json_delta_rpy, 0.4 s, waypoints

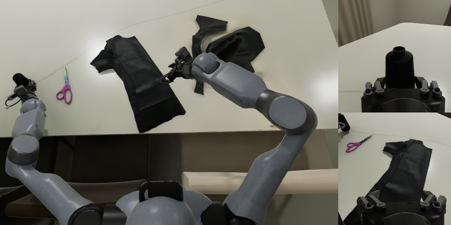R 638 1 251, 41 53 -74, 79 -62 0, 88. L 720 737 63, 75 51 -42, 56 -83 -1, 63. Camera -15 -19 1259, 41 0 -91, -2 -100 -1

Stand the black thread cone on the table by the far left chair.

{"right": {"position": {"x": 0.2, "y": 0.1, "z": 0.1}, "rotation": {"roll": -0.1, "pitch": 0.2, "yaw": 0.1}, "grip": 1.00}, "left": {"position": {"x": 0.2, "y": 0.0, "z": -10.1}, "rotation": {"roll": -0.1, "pitch": -0.1, "yaw": -0.1}, "grip": 0.25}}
